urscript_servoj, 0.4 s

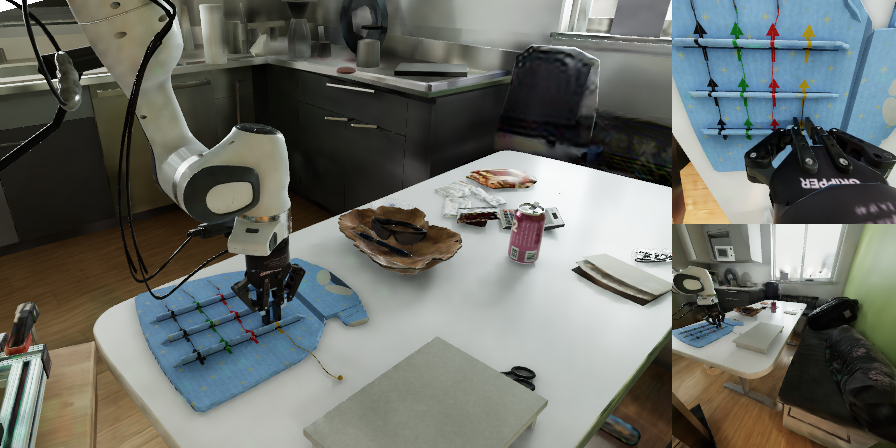R joints 44 28 -12 -134 21 163 91, 438 239 20, 0 0 -100, 98 22 0, 19. Camera 277 -510 572, 32 84 -44, 93 -36 0
servoj([0.7675, 0.4926, -0.2108, -2.3471, 0.3595, 2.8405, 1.5809])
rq_move(201)

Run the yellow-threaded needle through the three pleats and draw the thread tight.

servoj([0.7671, 0.4942, -0.2108, -2.3424, 0.3608, 2.8357, 1.5809])
rq_move(233)
